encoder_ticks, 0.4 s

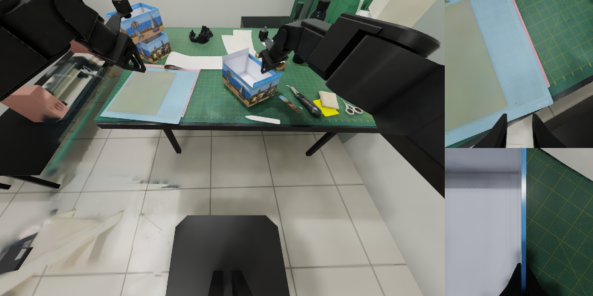R joints -77 7 72 -12 -67 27 55, 825 -155 77, 35 23 -91, 53 -85 -1, 2. L joints 68 -54 -60 98 76 10 -73, 629 268 205, 44 -24 -87, -48 -88 0, 22. Torso joints 107. Base. Camera 216 26 438, 51 0 -86, 0 -100 0
1172,2128,2868,1910,1283,2358,2679,2,2817,1429,1360,3162,2913,2161,1222,22,107,0,0,2048

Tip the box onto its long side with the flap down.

1172,2129,2873,1915,1279,2358,2679,0,2817,1429,1360,3162,2913,2161,1222,22,107,0,0,2048
